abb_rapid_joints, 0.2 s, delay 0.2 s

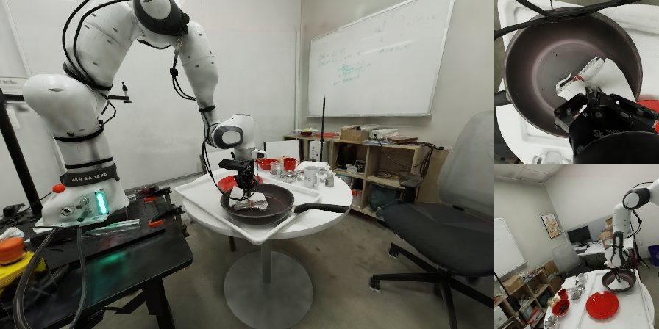R joints -9 35 0 -132 -3 166 -25, 497 -76 59, -2 -1 -100, -33 94 -1, 9. Camera 110 -711 415, 51 82 -28, 84 -54 -5
MoveAbsJ [-8.9,34.8,0.0,-131.5,-2.9,165.5,-25.4], vmax, fine, tool0;
g_MoveTo 9.5;

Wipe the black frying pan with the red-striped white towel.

MoveAbsJ [-10.8,37.5,1.2,-129.6,-2.5,167.3,-27.0], vmax, fine, tool0;
g_MoveTo 0.0;
